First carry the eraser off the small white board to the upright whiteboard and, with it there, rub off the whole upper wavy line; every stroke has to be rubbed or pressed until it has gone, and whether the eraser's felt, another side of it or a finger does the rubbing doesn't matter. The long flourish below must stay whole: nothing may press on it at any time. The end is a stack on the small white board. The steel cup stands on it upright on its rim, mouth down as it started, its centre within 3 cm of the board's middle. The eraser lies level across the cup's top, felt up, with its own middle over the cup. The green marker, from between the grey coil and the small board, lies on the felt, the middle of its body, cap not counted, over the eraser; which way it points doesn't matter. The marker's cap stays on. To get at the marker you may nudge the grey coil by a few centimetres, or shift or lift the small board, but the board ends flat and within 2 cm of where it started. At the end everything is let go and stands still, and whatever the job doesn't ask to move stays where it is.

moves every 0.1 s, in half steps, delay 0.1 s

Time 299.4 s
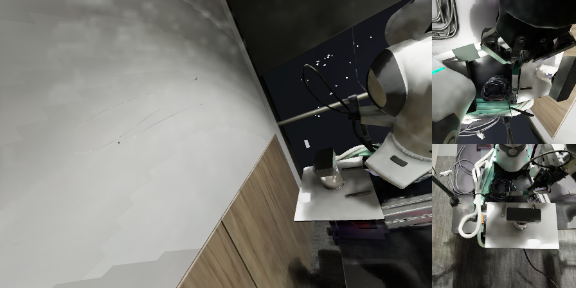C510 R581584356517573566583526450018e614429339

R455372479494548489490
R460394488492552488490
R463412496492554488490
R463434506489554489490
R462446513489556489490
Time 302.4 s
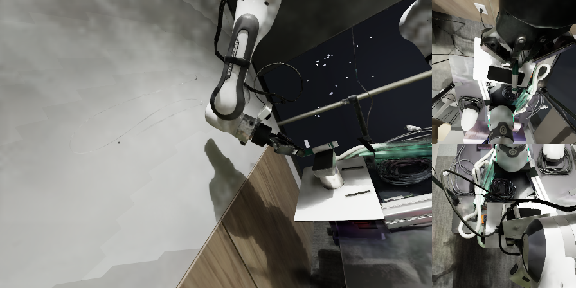C510 R550563391563574478466501406018e591439363

R476500464496506498490
R476500464496506498490
R481498468
R488498478
R496496488
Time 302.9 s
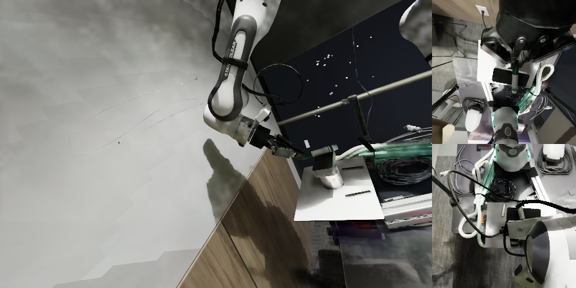C510 R548564387562574475463500407018e590440363

R500496494
R503496499
R503496499
hold
hold
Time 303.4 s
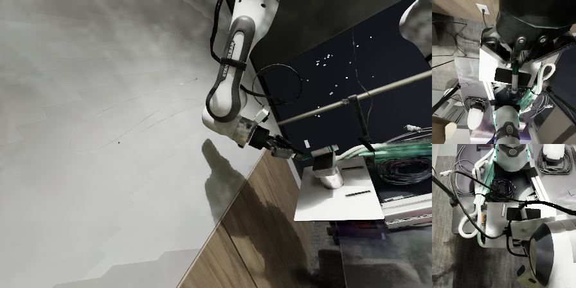C510 R547563386563573475463500407018e590440363

hold
R502504501
R504510502
R504514500
R504520500
R504522500
R504526500
R502522501
R502520501
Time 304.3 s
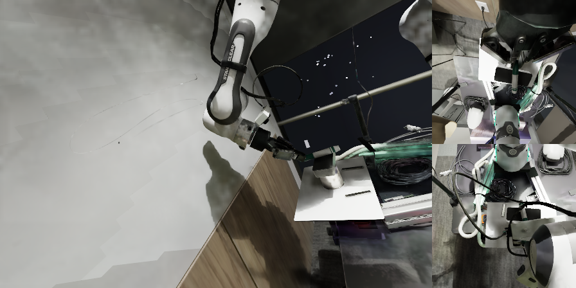C510 R548565386564572474463500407018e589441363

R500516500500500504522
R499514502502500505522
R499512502502500505522
R499512502502500505514
R503510499501500503506
